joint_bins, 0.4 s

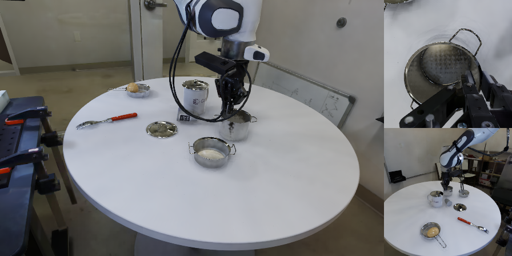R joints -4 52 -2 -83 0 135 -13, 712 -57 68, -1 0 -100, -14 99 0, 15. Camera 311 -599 393, 39 76 -52, 90 -43 6

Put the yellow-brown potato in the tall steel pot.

128 128 128 128 128 127 129 86
